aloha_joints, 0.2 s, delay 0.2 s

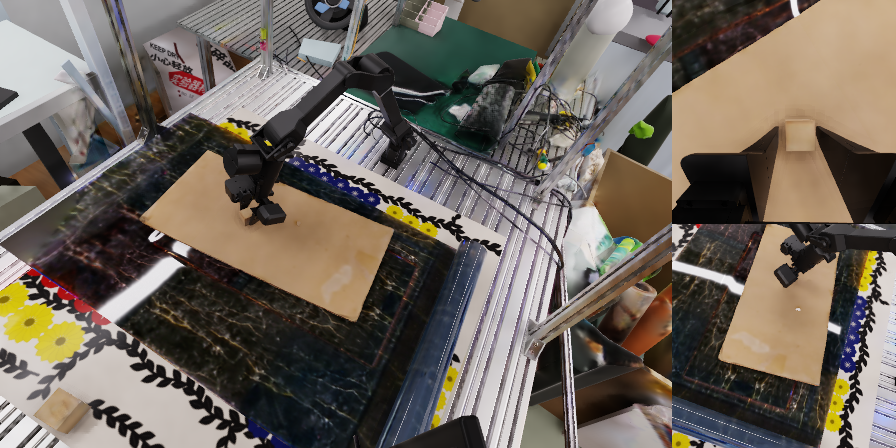R joints -25 124 89 -33 0 -1, 445 -209 29, 34 -16 -93, -42 -91 1, 43. Camera 891 190 797, -57 -21 -79, -50 86 13
[-0.438, 2.165, 1.550, -0.570, 0.002, -0.011, 0.51]

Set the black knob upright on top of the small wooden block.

[-0.438, 2.095, 1.603, -0.690, 0.002, -0.011, 0.51]
